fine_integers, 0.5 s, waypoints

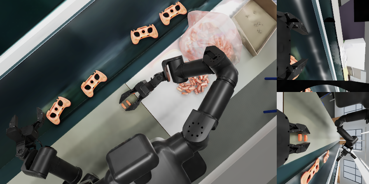R 242 -51 21, -12 91 -40, 99 13 1, 44. L 480 359 111, 78 -17 -60, -23 -97 -3, 108. Camera 211 -120 1350, 4 -2 -100, -54 -84 0
24200,-5149,2090,-13834,-15876,-9121,4369,47975,35908,11107,27171,-3412,13707,10780

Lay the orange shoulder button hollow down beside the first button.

24150,-4858,2804,-15936,-18051,-7206,4402,47975,35908,11107,27171,-3412,13707,10780
